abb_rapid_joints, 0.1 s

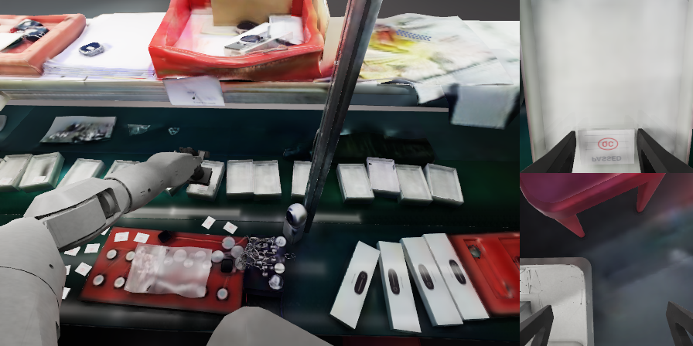R joints 30 -10 -3 77 -7 -31 6, 207 -328 -149, 29 1 -96, -1 -100 -1, 89. L joints 29 49 -50 -50 79 44 -10, 587 578 48, 24 8 -97, 26 -97 -1, 48. Torso joints -113. Base. Head 26 52. Camera 126 78 912, 55 28 -78, 44 -90 -1
T_ROB_R: MoveAbsJ [29.8,-9.9,-3.0,76.8,-6.5,-30.6,6.0], vmax, fine, tool0;
T_ROB_R: g_MoveTo 89.4;
T_ROB_L: MoveAbsJ [29.3,49.4,-49.9,-49.8,78.6,44.3,-9.5], vmax, fine, tool0;
T_ROB_L: g_MoveTo 48.5;
Set_torso [-113.0];
Set_base [0.0,0.0,0.0];
Set_head [25.9,51.6];

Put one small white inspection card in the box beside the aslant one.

T_ROB_R: g_MoveTo 89.3;
T_ROB_L: MoveAbsJ [29.3,49.4,-49.8,-49.8,78.6,44.3,-9.4], vmax, fine, tool0;
T_ROB_L: g_MoveTo 57.2;
Set_head [25.8,51.8];
